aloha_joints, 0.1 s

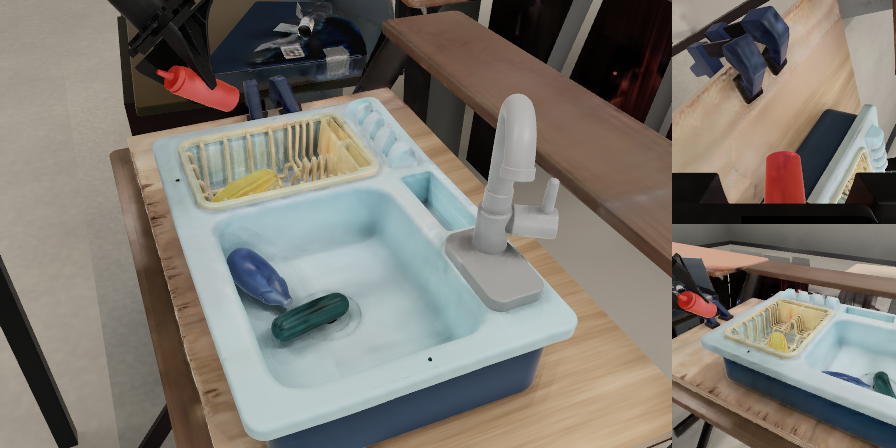R joints 45 114 88 -53 42 -13, 345 175 96, 57 -37 -73, 59 -44 68, 29. Camera 240 -541 460, 28 72 -63, 93 -37 -1
[0.786, 1.991, 1.537, -0.931, 0.726, -0.228, 0.40]

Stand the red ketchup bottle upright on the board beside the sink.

[0.817, 2.043, 1.545, -1.050, 0.696, -0.526, 0.00]
